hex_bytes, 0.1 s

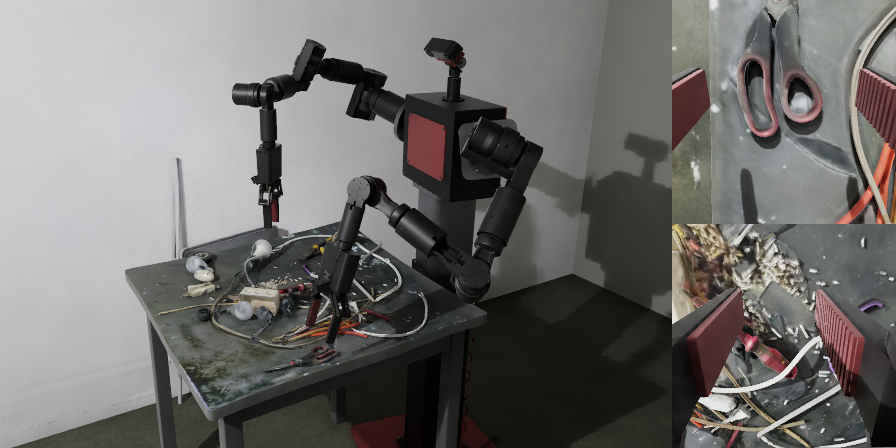R -187 644 1794, 0 100 0, 28 0 96, 44. L -40 783 1382, -26 95 -16, -53 0 85, 83. Camera 850, 0 34 94, 100 0 0

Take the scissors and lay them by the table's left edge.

done
